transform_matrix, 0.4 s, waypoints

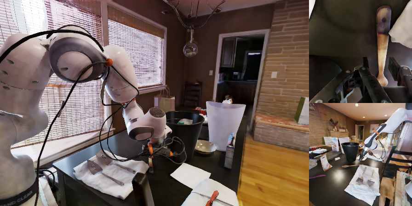R 575 -64 72, 30 33 -89, -68 74 4, 39. Camera 19 -610 556, 69 69 -21, 71 -71 1
matrix: -0.673 -0.675 0.302 0.575 -0.591 0.736 0.330 -0.064 -0.445 0.044 -0.895 0.072; gripper: 0.039

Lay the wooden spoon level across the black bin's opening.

matrix: -0.566 -0.759 0.321 0.595 -0.658 0.651 0.379 -0.009 -0.497 0.003 -0.868 0.061
